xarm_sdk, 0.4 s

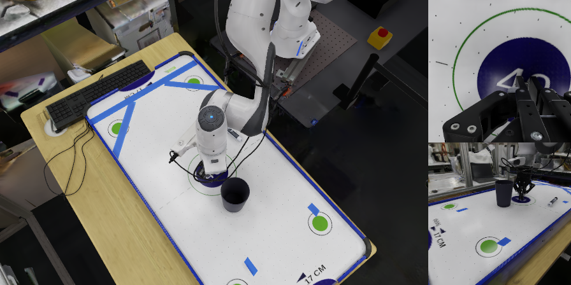R 604 222 101, 0 0 -100, -98 -19 0, 10. Camera 905 574 1210, -30 -34 -89, -75 66 0
arm.set_servo_cartesian([604.5, 222.1, 100.8, -179.9, -0.1, -79.1])
arm.set_gripper_position(101)

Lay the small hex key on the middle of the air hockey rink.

arm.set_servo_cartesian([605.1, 221.4, 100.8, -179.8, -0.2, -79.3])
arm.set_gripper_position(24)
